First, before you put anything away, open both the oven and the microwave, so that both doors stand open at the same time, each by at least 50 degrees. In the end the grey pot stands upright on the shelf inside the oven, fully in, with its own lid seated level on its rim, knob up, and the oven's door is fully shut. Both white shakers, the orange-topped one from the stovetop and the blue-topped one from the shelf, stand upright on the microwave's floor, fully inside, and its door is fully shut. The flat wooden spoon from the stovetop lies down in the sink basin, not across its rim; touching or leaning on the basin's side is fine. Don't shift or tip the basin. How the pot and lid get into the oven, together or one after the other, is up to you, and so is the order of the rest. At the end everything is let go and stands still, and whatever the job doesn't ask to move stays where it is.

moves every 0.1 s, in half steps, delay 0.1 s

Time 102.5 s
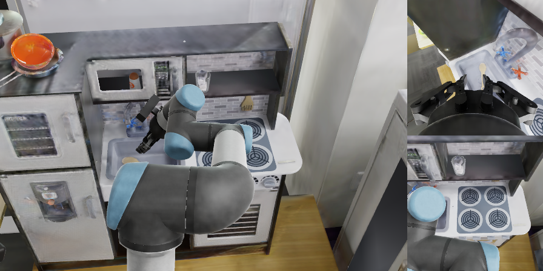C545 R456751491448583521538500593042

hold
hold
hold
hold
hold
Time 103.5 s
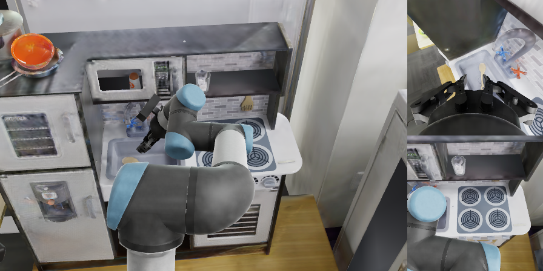C545 R457751491448583521538500593042

hold
hold
hold
hold
hold
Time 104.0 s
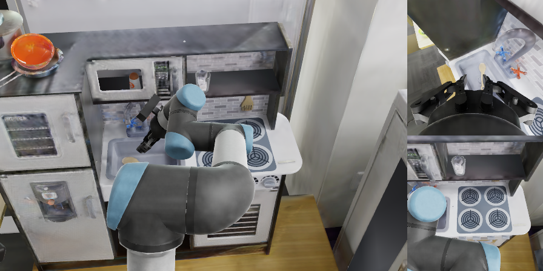C545 R457751491448583521538500593042

done
